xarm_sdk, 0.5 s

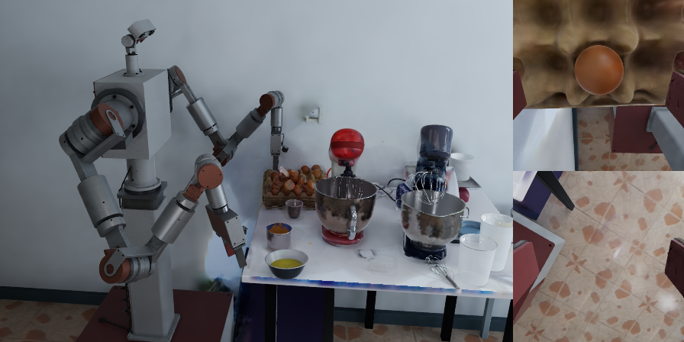R 413 -422 143, 25 7 -97, 53 -85 8, 76. L 470 415 140, 0 -1 -100, 3 -100 1, 81. Camera 608 -1715 886, -10 93 -34, 99 10 0
right.set_servo_cartesian([412.5, -421.6, 143.0, 175.3, -14.2, 33.2])
right.set_gripper_position(771)
left.set_servo_cartesian([470.1, 415.2, 140.0, 179.2, 0.2, 1.9])
left.set_gripper_position(818)

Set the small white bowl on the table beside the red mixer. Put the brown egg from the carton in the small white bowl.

right.set_servo_cartesian([513.9, -360.7, 125.5, 200.0, -23.2, 2.0])
right.set_gripper_position(558)
left.set_servo_cartesian([463.9, 411.5, 103.5, 180.0, -0.3, 3.5])
left.set_gripper_position(596)
